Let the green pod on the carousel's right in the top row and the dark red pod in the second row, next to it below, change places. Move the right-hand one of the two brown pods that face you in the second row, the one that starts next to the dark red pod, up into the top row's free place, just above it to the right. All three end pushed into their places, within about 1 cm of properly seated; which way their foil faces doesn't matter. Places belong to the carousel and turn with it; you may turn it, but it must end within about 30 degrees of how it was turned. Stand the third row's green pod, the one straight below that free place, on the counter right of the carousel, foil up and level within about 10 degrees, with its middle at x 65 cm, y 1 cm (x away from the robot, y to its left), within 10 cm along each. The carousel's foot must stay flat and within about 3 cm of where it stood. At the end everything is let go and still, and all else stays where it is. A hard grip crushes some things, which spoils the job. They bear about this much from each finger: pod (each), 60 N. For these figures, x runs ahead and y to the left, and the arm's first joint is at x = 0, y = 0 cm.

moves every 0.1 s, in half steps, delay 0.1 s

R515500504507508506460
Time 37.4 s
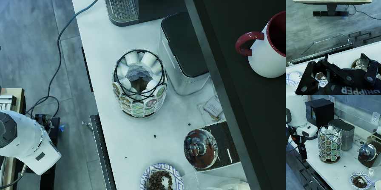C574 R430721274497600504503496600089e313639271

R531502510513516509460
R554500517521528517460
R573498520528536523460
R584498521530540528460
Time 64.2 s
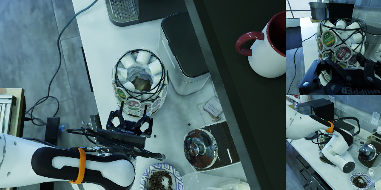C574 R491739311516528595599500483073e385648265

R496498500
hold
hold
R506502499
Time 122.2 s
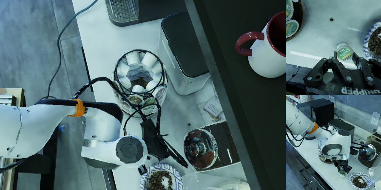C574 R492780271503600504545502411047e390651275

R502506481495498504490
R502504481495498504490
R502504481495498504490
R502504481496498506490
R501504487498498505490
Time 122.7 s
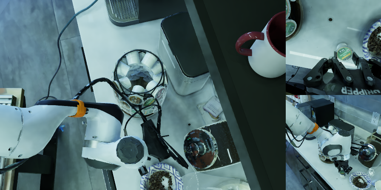C574 R493781270504600503545501411047e391651275

R497502493
R495500498
R496500500
R496500500
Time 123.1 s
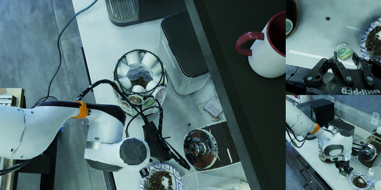C574 R493781269502600502546501411047e392652275

hold
hold
hold
R498500501500498500526
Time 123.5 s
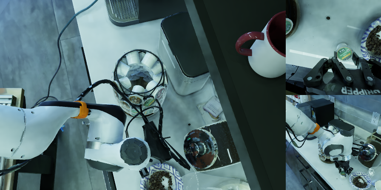C574 R493781269501600502546501411047e392652275

R498500501500498500526
R498500501500498500525
R498500501500498500516
R498498501500498500506
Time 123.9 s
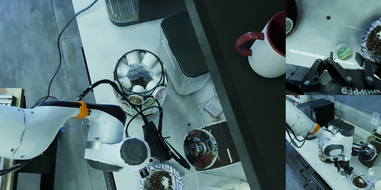C574 R493781269501600502546501411073e392652275

hold
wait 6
R499486498
R497474499
R497450497
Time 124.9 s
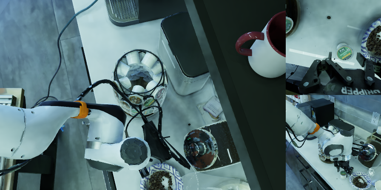C574 R493781269501600502547501412073e391651275

R495428498
R489410494
R482400490
R477408488
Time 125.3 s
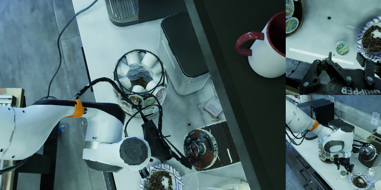C574 R492771268501600502548501412073e387649274

R473422488
R477452493
R481478498
R485494500
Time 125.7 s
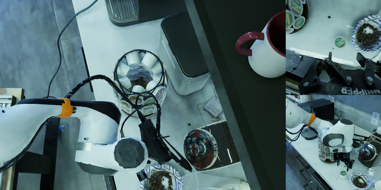C574 R490761266501600502548501412073e382645273

R487502501
R490502502
R492500501
R495498502
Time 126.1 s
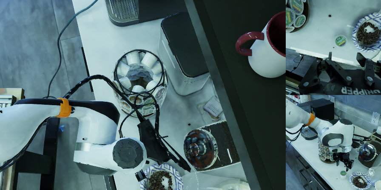C574 R489761266500600502548502412073e381645273

R496496502
R498496501
hold
hold
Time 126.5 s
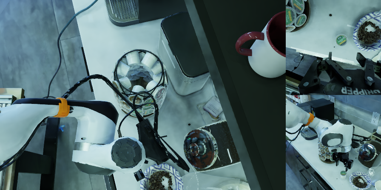C574 R488761266500600502547502412073e380644273

hold
R504502500
R506502499
R506502499
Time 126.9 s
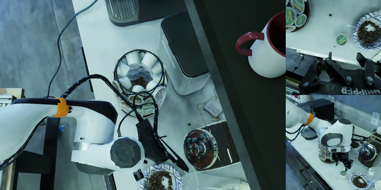C574 R488761266501600502547502412073e380644273

R504502500
hold
hold
hold
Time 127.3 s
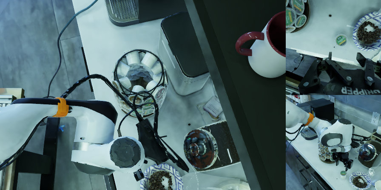C574 R489761266501600502547501412073e380644273

hold
hold
hold
hold
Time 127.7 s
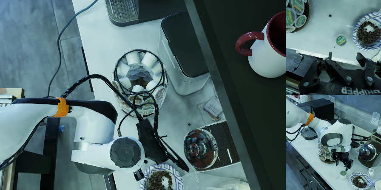C574 R489761266501600502547501412073e380644273

hold
hold
hold
hold
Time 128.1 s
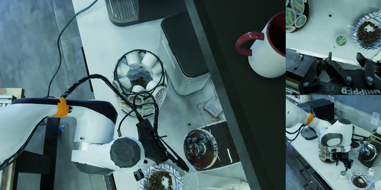C574 R489761266501600502547501412073e380644273

hold
hold
hold
hold
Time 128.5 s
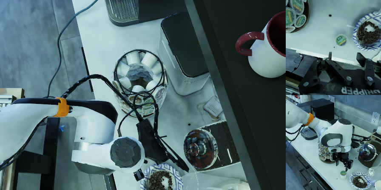C574 R489761266501600502547501412073e380644273

done
